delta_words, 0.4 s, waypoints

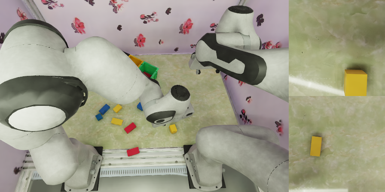R 298 535 447, 3 100 -2, 100 -3 5, 78. L 135 723 270, 3 100 -1, 95 -2 30, 55. Camera 851, 0 86 51, 100 0 0

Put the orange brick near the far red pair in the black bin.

L right 7 down 12 near 25 tipaway 1 cw 3 tipleft 2 close 1
